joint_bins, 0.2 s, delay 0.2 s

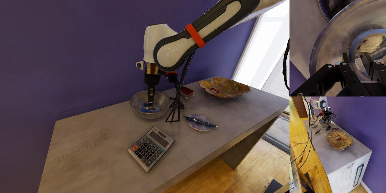R joints 40 64 -6 -65 7 133 -23, 629 451 40, 4 4 -100, -83 56 -2, 30. Camera 221 715 382, 74 -41 -53, -50 -86 -2

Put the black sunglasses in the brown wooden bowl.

128 128 128 128 128 128 128 87
